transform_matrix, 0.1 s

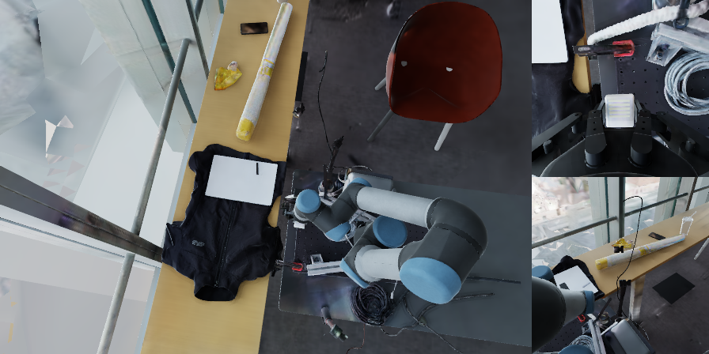R 296 -27 148, 0 0 -100, -100 0 0, 40. Camera 379 297 1513, 6 -33 -94, -99 -17 0
matrix: -0.004 -1.000 -0.002 0.296 -1.000 0.004 0.000 -0.027 0.000 0.002 -1.000 0.148; gripper: 0.040

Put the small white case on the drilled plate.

matrix: -0.003 -1.000 -0.002 0.259 -1.000 0.003 0.006 -0.008 -0.006 0.002 -1.000 0.122; gripper: 0.000
